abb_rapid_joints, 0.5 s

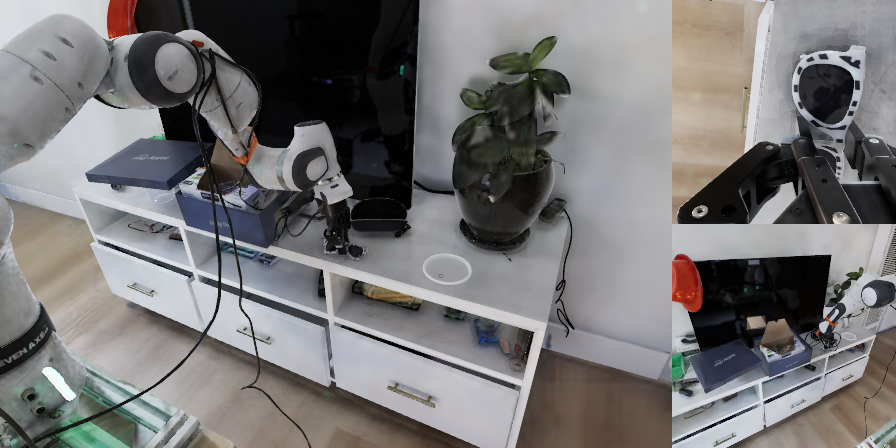R joints -1 63 -11 -83 -3 150 77, 685 -146 23, 3 -17 -98, 98 18 0, 27. Camera -140 -647 722, 71 45 -54, 49 -87 -7
MoveAbsJ [-0.8,63.2,-11.1,-83.5,-2.6,149.8,77.0], vmax, fine, tool0;
g_MoveTo 26.7;

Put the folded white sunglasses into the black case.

MoveAbsJ [-1.2,49.0,-10.7,-97.3,-2.9,157.3,71.6], vmax, fine, tool0;
g_MoveTo 0.0;
